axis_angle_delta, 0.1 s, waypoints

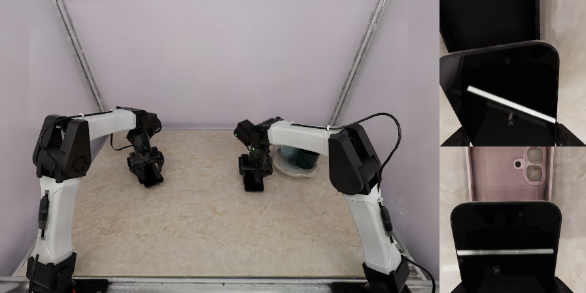R 386 -125 52, 21 0 -98, -1 -100 0, 72. L 396 279 49, -4 -1 -100, 44 -90 -1, 74. Camera -173 1 653, 77 0 -64, 1 -100 1

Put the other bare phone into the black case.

right rotation: -0.83 0.44 0.35 0.2; gripper: 6.0
left position: 1.4 1.4 0.5; rotation: 0.11 -0.69 -0.71 1.3; gripper: 6.0
